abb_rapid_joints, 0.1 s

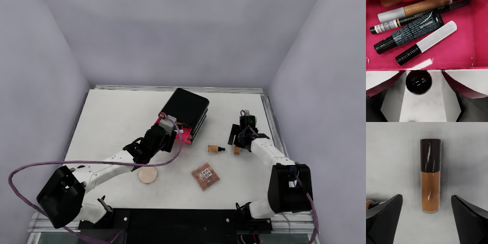R joints 3 89 52 -21 11 15, 351 -308 69, 55 -15 -82, -26 -97 0, 66. L joints -43 84 51 0 -13 -9, 327 50 148, 75 -38 -53, -45 -89 0, 49. Camera -99 0 938, 55 -2 -84, 0 -100 3
T_ROB_R: MoveAbsJ [3.3,88.8,51.8,-20.6,10.8,15.1], vmax, fine, tool0;
T_ROB_R: g_MoveTo 65.6;
T_ROB_L: MoveAbsJ [-43.1,84.5,50.8,-0.3,-12.9,-8.9], vmax, fine, tool0;
T_ROB_L: g_MoveTo 49.3;

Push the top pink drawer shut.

T_ROB_R: g_MoveTo 66.0;
T_ROB_L: MoveAbsJ [-41.9,89.9,52.0,10.7,-13.1,-6.8], vmax, fine, tool0;
T_ROB_L: g_MoveTo 50.5;
